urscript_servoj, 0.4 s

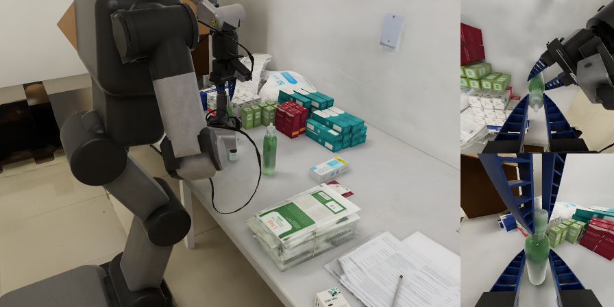R joints -10 -22 52 -94 171 -1 93, 333 117 96, 57 79 -21, 81 -59 0, 42. L joints -98 57 -94 -112 -88 -68 -90, 333 117 174, 1 0 -100, -97 -25 -1, 28. Camera -270 -960 708, 42 74 -53, 87 -50 0
servoj([-0.1700, -0.3829, 0.9070, -1.6461, 2.9767, -0.0169, 1.6190]) # right
rq_move(150) # right
servoj([-1.7108, 0.9941, -1.6460, -1.9496, -1.5382, -1.1893, -1.5697]) # left
rq_move(186) # left

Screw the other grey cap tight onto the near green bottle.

rq_move(255) # right
servoj([-1.6990, 0.9859, -1.6520, -1.9425, -1.5503, -1.1813, -1.5751]) # left
rq_move(255) # left
